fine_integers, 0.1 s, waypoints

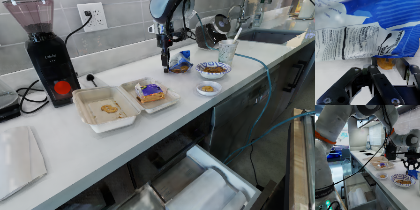R 661 -158 12, -1 -1 -100, -45 89 0, 32. Camera 239 466 301, 52 -65 -56, -81 -58 -8
66146,-15820,1205,7305,-30413,90,3211

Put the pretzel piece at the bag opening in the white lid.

65166,-15582,898,7375,-30525,-14,33
